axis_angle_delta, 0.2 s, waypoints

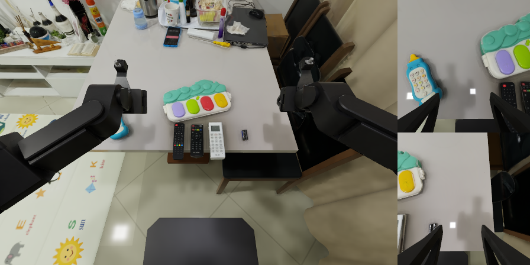R 583 -259 180, 58 0 -81, 0 -100 0, 50. L 581 227 166, 57 0 -82, 0 -100 0, 67. Base. Camera 219 25 611, 50 -1 -87, 0 -100 1

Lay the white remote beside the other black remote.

done
